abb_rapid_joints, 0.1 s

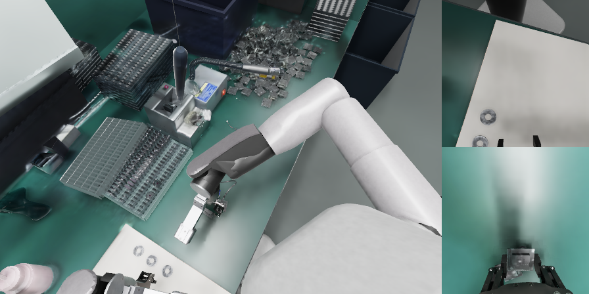R joints 83 19 -113 -97 26 51 47, 329 -14 32, 0 0 -100, 93 37 0, 37. L joints -100 81 127 -129 8 2 -68, 223 247 89, -9 -9 -99, -70 72 0, 44. Camera 123 88 879, 39 -27 -88, -57 -82 0
T_ROB_R: MoveAbsJ [82.6,19.4,-113.2,-97.0,26.1,51.2,47.3], vmax, fine, tool0;
T_ROB_R: g_MoveTo 37.3;
T_ROB_L: MoveAbsJ [-99.6,80.9,127.2,-129.2,7.8,1.7,-68.2], vmax, fine, tool0;
T_ROB_L: g_MoveTo 43.7;

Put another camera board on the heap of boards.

T_ROB_R: MoveAbsJ [86.0,20.4,-112.1,-99.6,27.0,52.3,49.5], vmax, fine, tool0;
T_ROB_R: g_MoveTo 27.8;
T_ROB_L: g_MoveTo 43.6;
